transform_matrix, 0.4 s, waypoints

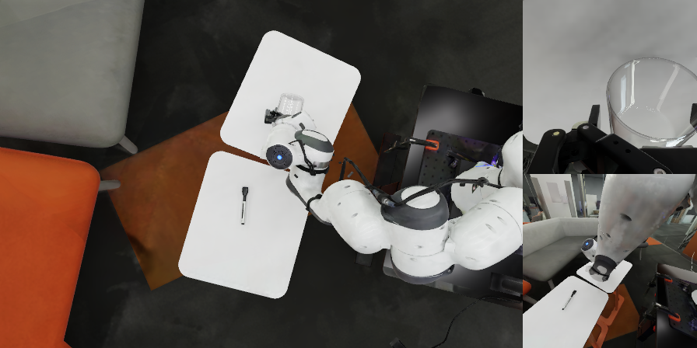R 571 -133 41, -2 -54 -84, 100 0 -2, 88. Camera 584 212 1453, 2 -9 -100, -97 -24 0
matrix: -0.007 1.000 -0.015 0.571 0.841 -0.003 -0.541 -0.133 -0.541 -0.016 -0.841 0.041; gripper: 0.088

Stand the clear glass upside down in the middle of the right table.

matrix: -0.003 1.000 0.002 0.574 1.000 0.003 0.013 -0.142 0.013 0.002 -1.000 0.053
